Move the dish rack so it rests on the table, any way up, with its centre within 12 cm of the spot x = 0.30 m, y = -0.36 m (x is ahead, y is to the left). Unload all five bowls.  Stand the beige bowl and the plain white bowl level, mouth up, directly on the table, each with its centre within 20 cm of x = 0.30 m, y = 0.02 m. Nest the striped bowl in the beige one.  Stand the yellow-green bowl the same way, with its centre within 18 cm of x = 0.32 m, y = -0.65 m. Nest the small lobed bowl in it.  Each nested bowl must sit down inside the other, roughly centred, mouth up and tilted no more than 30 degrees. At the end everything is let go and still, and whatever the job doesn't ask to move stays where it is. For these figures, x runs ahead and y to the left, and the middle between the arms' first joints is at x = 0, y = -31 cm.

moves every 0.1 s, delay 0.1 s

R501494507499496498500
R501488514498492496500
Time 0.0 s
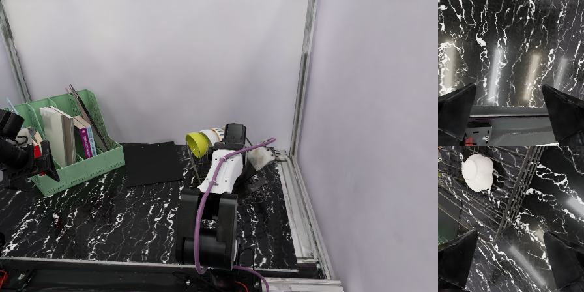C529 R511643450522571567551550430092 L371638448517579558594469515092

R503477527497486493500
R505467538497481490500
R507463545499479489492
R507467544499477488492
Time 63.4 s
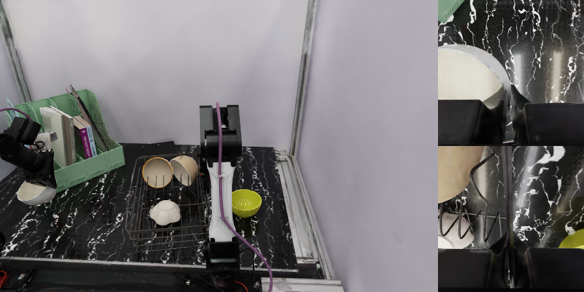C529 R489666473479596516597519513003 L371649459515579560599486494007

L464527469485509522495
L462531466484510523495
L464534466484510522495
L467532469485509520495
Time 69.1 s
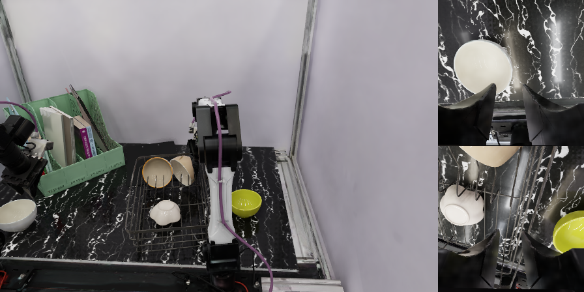C529 R486649470481596520595513529032 L358648447497590544597513479039

R484475517524478487500 L498496498
R484477519525478487500 L498496500502501502500
R484480521525479487500 L498495501502501502500
R484483522525479487500 L498495502502501502500
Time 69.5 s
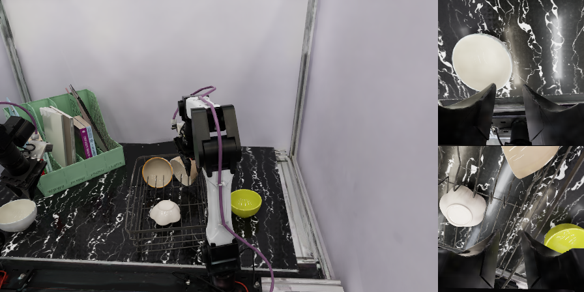C529 R479645472484594530587499549032 L357649446497591542597513479039

R483483523526479487500 L499496502
R481484525527480487500 L499497502
R480482526527480487500 L500498502
R478481527528480487500
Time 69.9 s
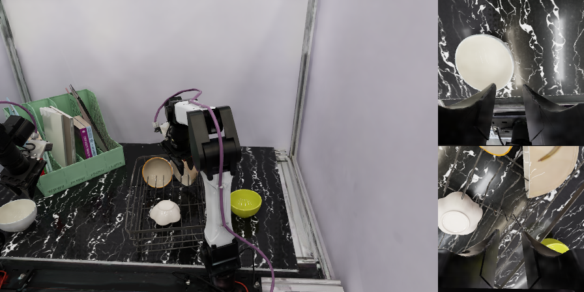C529 R471645475486590542572480566032 L357648446496590543597515479039

R477481528528480488500
R477481528529481488500
R476480528529481489500
R474478528530481489505
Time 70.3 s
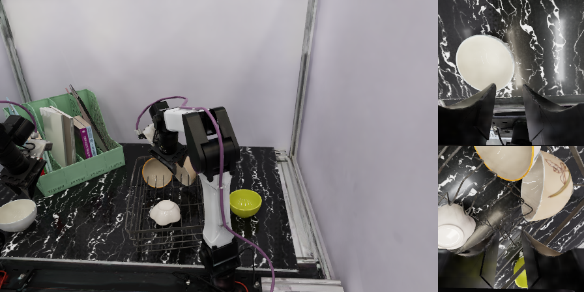C529 R464647480486583553554461575032 L357648446495590543597515479039

R473477527530481489505
R473476527530482489500
R474476526530483490500
R482476523525488493500
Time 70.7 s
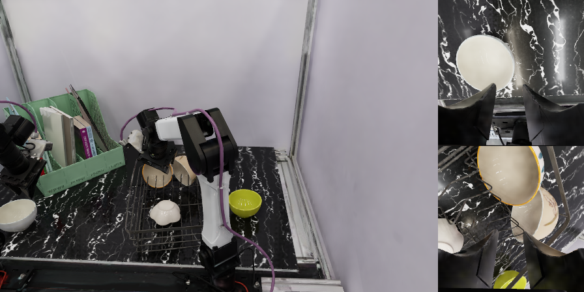C529 R455647484482575564533443575037 L357648446495590543596515479039

R484477521523489493500
R485477519522490494500
R484479517521490494500
R487482514518493495500
